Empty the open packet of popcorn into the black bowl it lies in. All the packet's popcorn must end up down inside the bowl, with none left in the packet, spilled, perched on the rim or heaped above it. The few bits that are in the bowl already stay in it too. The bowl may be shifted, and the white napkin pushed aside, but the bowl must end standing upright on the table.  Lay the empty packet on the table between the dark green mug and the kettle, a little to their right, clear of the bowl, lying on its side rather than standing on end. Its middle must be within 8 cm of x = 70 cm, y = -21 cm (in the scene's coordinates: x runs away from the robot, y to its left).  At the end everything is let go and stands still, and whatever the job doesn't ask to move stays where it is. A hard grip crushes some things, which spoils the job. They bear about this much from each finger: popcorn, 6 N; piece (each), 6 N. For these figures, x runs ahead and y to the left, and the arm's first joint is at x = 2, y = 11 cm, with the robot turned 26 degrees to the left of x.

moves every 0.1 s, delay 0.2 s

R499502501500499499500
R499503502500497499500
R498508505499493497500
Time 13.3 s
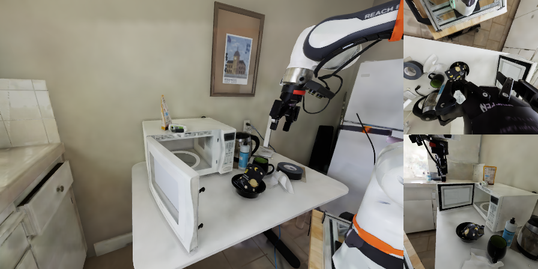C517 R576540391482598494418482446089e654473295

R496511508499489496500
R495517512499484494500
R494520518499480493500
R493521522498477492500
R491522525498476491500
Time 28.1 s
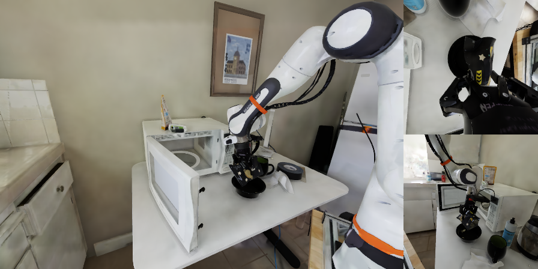C517 R563606426523596487558476422062e598468357

R458506497494516509490
R460507499493517510490
R467507504492516513490
R474506508492516514490
R483504513492514517490
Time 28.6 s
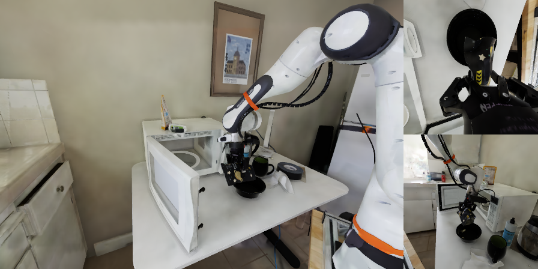C517 R549607422506597477546477414062e597469358

R488502517492514519490
R493501519493513520490
R495500520494513520490
R496499520495514520490
R497498518495514520490
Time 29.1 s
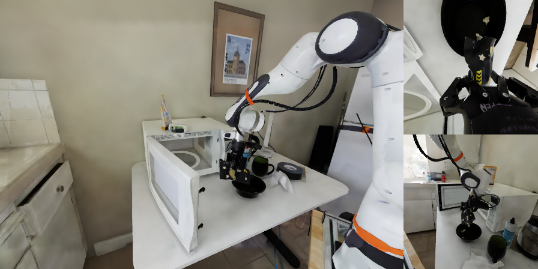C517 R544606425477592469534478409062e599470362

R499498516496514520490
R502497514496514521490
R505497512497514521490
R507496511498514521490
R509496510499514521490
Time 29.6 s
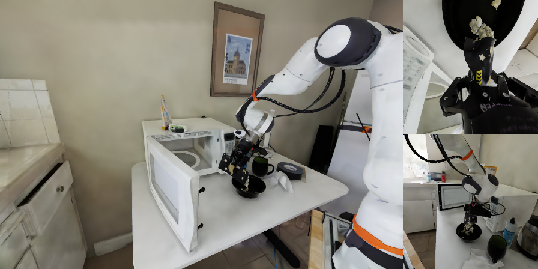C517 R544603432447580473521481404062e604471366

R510496509500514521490
R512497507501514521490
R514497506502514520490
R516498505503513521490
R517498504503513521490
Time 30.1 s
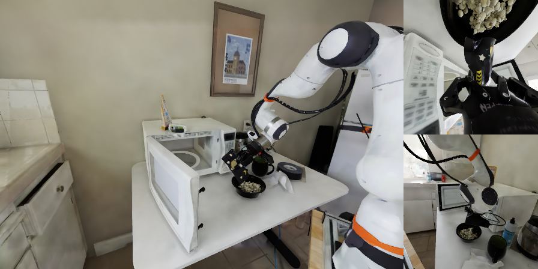C517 R548600437421560489504487401062e610471368

R519499502504512522490
R520500500505511522490
R521501498505509521490
R520503497505507519490
R517503496505505517490
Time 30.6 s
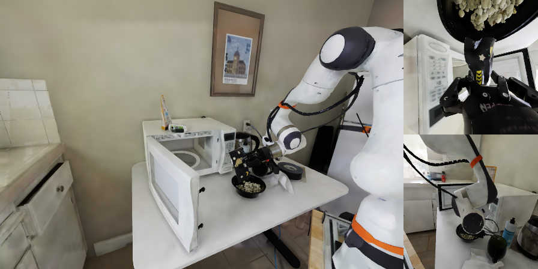C517 R555598438407536505492492401062e616473372

R511504497503503511490
R509505497503502509490
R507504497503501509490
R508503496503501510490
R511504496502502510490
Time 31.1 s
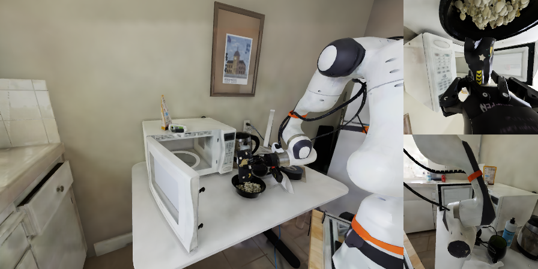C517 R559597437403521510489496401062e620477377

R512506497502503510490
R510506498502502507490
R506507498501501505490
R502506498
R499506498e498505506
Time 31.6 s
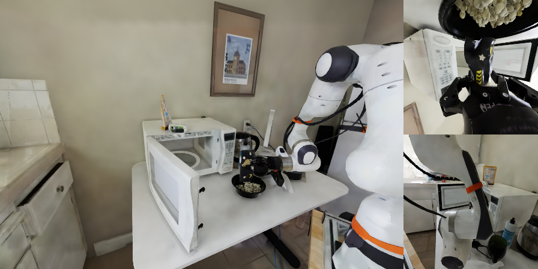C517 R562597437402511514485496401062e621479380

R497507498e500504505
R497507498e503504504
R499507499e506504504
R501505501e508503503
R502504501
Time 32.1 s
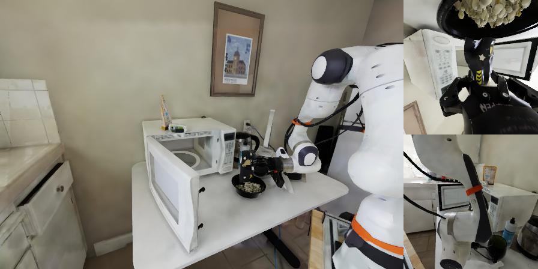C517 R561598436401511513486496401062e619481382

R503503501
R502501500e508499499
Re508498498
R499499498e508498497
R498499497e508497497
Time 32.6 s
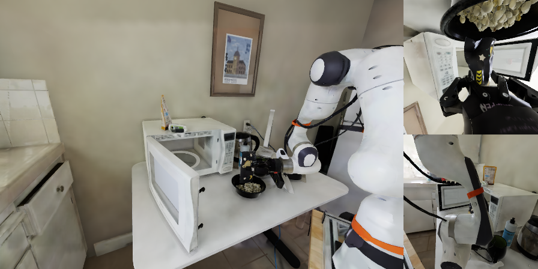C517 R562599437402511514486496401062e620482383

R498499497e508497497
R499499498
hold
R502500500
R502500500
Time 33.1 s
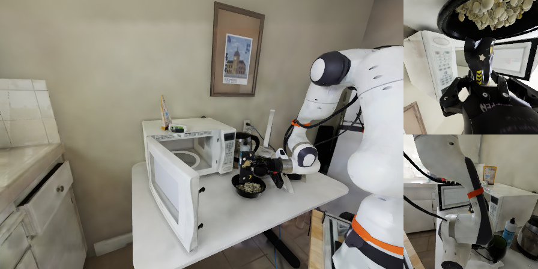C517 R561598437401510513487496401062e620482383

Re507497497
Re507497497
R499499499e507497497
R498498499e508497497
R498498499e509498497
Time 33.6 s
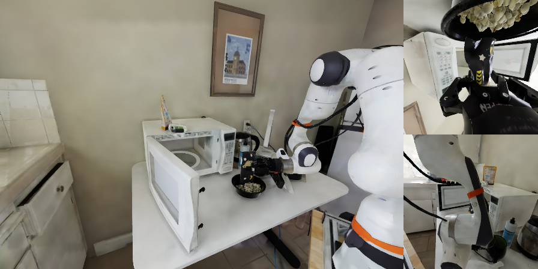C517 R562599437401511513487496401062e619482383

R499497500e511498497
R500497501e512498498
R501498501e513498498
Re513498498
Re513498498
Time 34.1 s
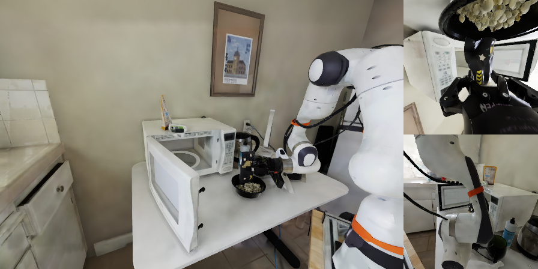C517 R562598436401511512488497401062e618481383

Re513498498
Re513498498
Re513498498
Re513498498
Re513498498
Re513498498
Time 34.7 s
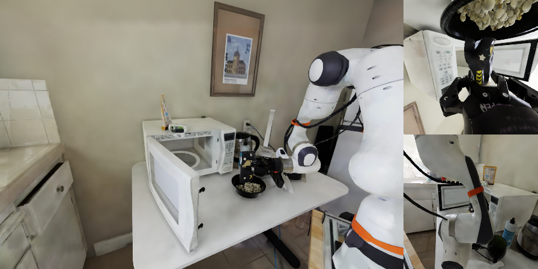C517 R562598437401511513487497401062e618481382

R499500499499500499490
R499500500498501498490
R498500501497501495490
R497500502496501492490
R495500503494502488490
R494499504493502485490
R493499505491503481490
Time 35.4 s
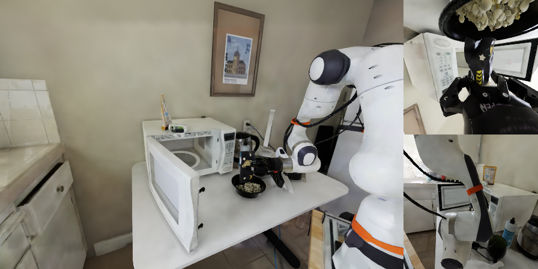C517 R561599437402515513486493401062e617479380

R493498505490504478490
R493497505489505476490
R493496505489505476490
R493495504489504475490
R495497503489504475490
